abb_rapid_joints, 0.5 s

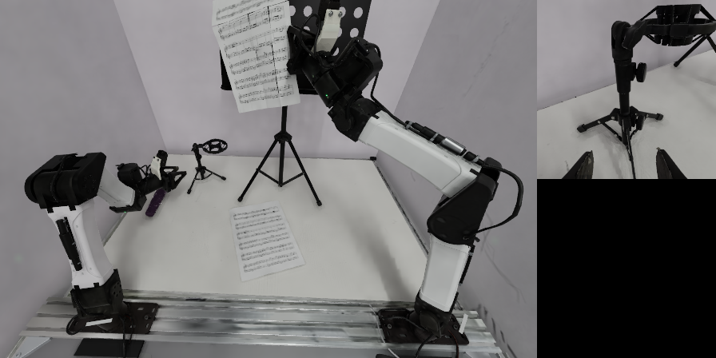R joints 45 108 119 20 10 -3, 408 -43 600, 73 47 49, -56 82 5, 9. L joints 11 116 47 59 45 7, 484 370 120, 81 -57 -14, -57 -82 0, 50. Camera -178 1 665, 76 1 -65, 3 -100 1
T_ROB_R: MoveAbsJ [44.7,107.7,118.6,19.9,10.1,-2.5], vmax, fine, tool0;
T_ROB_R: g_MoveTo 8.6;
T_ROB_L: MoveAbsJ [10.6,115.8,47.2,58.9,45.1,6.9], vmax, fine, tool0;
T_ROB_L: g_MoveTo 49.7;

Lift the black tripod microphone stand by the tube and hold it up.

T_ROB_R: MoveAbsJ [43.8,109.2,122.7,23.5,11.5,-4.1], vmax, fine, tool0;
T_ROB_R: g_MoveTo 0.0;
T_ROB_L: g_MoveTo 50.0;
